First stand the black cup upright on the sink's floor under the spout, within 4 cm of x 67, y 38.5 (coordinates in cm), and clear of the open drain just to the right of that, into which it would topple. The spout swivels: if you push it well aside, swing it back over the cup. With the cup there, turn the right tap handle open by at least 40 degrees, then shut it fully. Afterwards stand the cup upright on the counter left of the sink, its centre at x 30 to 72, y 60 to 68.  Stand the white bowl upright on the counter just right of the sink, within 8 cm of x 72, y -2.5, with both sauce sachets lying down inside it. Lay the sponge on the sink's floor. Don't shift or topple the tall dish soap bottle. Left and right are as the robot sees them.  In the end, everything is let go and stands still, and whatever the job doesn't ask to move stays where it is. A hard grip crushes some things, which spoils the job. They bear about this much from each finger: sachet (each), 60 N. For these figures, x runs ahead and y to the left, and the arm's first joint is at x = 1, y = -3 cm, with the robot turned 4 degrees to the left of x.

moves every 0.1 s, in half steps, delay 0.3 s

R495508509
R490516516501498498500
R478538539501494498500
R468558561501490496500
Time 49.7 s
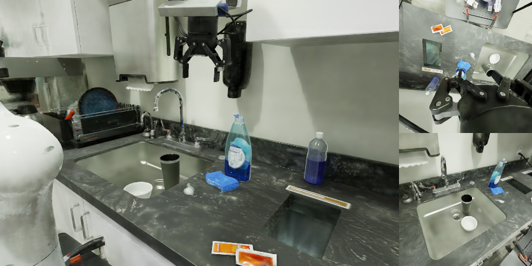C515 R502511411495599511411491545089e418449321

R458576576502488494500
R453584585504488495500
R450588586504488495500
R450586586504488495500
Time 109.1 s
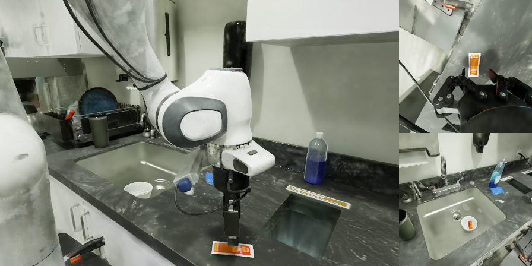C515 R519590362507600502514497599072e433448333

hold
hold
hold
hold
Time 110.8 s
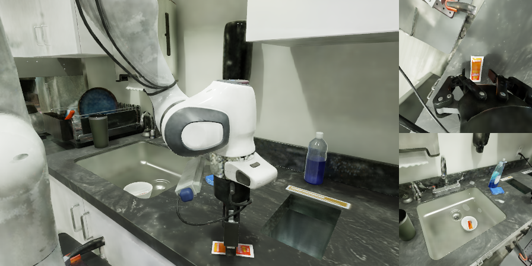C515 R518596361501600501513498599072e438449338

R507510505
R504504506
R504502506
R502500505
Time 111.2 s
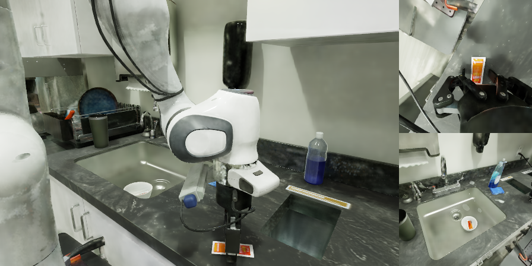C515 R518600361499600500513500599072e443450342

R502500505
R502500505
hold
hold
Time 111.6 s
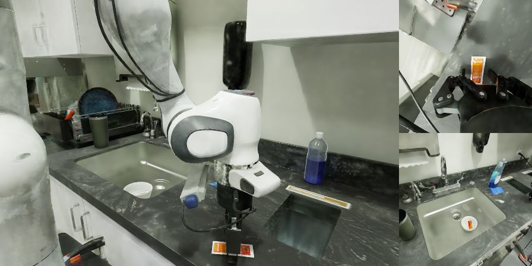C515 R519600361499600500513500599072e443450343

hold
hold
hold
hold
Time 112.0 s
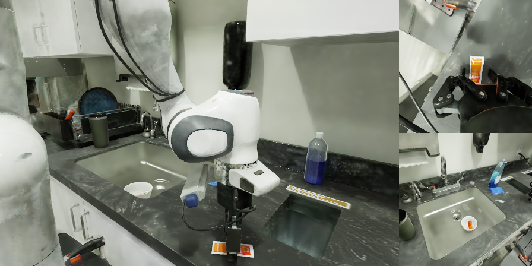C515 R519600362499600500512500599072e443450343

hold
hold
R500500500500500500460
R500500500500500500460
R500500500500500500460
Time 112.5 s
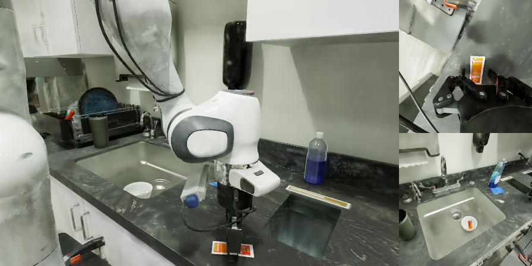C515 R519600361500600500513500599072e443450343

R500502500500500500460
R498502499500502500460
R495506496500502500460
R492506493499502502465
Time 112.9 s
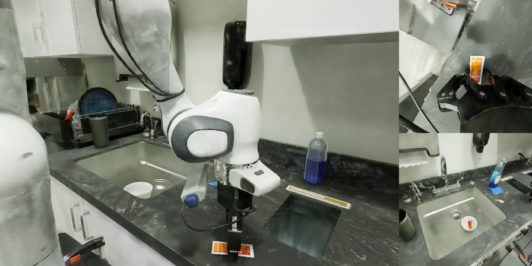C515 R519600362500600500512500599046e443450343

R492508493499502502466
R492492493499500502466
R491478495
R491464495
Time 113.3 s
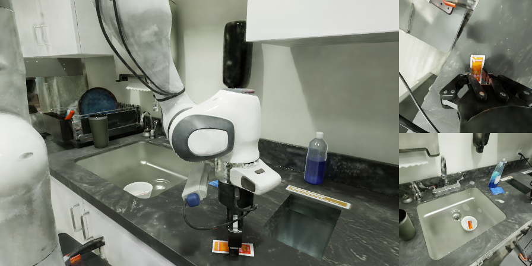C515 R520600362500600500513500599034e443450343

R493450495
R492452497
R495458496
R493470495
R492478493
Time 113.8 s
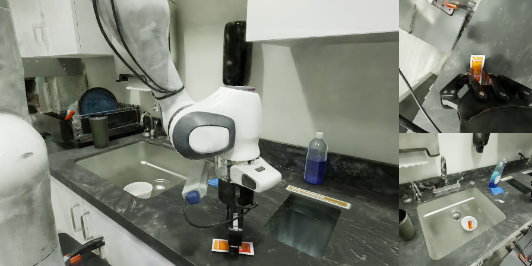C515 R520598362500600500512500599034e442449341

R492484493
R492486493
R493486495
R494488498
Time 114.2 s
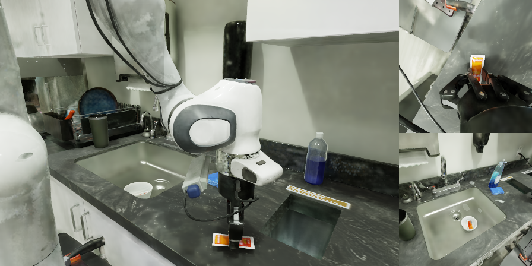C515 R520595362500600501512499599034e439449339

R496492501
R496498501
R495502502
R495506502
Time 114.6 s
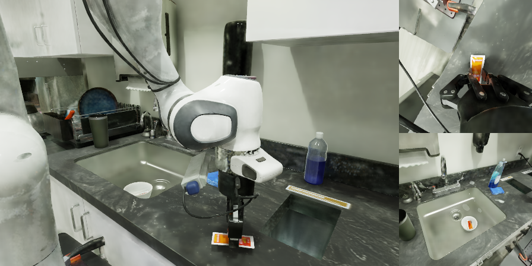C515 R520593361499600500513500599034e438448337

R497506501
hold
hold
R504502499
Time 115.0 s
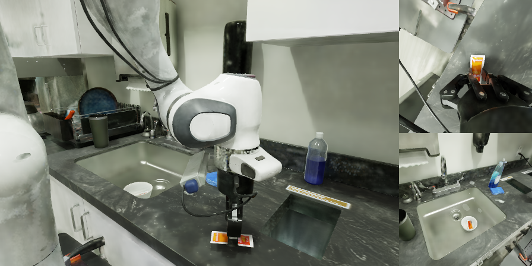C515 R519593361499600500513500599034e437448337

R504502499
R504502501
R504502501
R504502501
R504502501
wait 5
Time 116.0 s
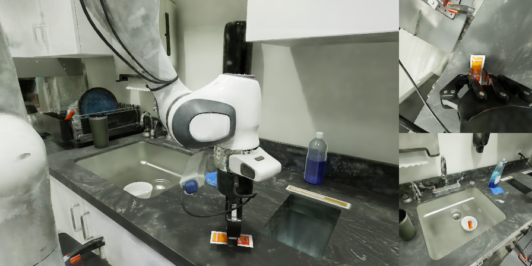C515 R519593361499600500513500599034e437448337

hold
hold
hold
hold
R494496511
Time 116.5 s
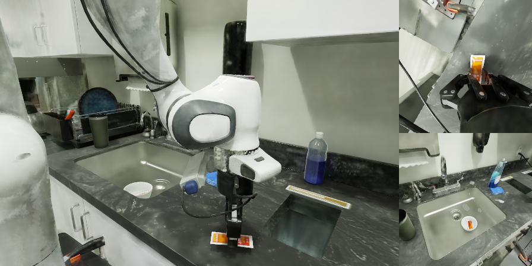C515 R519593361500600500512500599034e437448337

R486494521
R465488551501496498490
R443482577501494498490
R417474608501490498490
R398466627501488498490
R387464634500486500490
R383462632498486499490
